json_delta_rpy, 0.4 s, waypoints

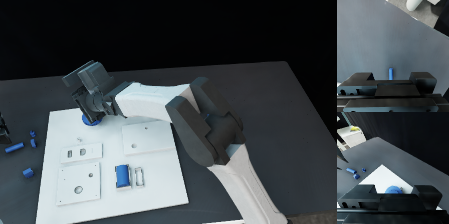R 459 147 60, 60 52 -61, 66 -75 0, 30. L 407 382 63, 4 14 -99, 94 34 8, 33. Camera -115 0 707, 64 -10 -76, -15 -99 0

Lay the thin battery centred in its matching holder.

{"right": {"position": {"x": -0.7, "y": -0.7, "z": -8.7}, "rotation": {"roll": -0.1, "pitch": 0.1, "yaw": 0.0}, "grip": 0.01}}
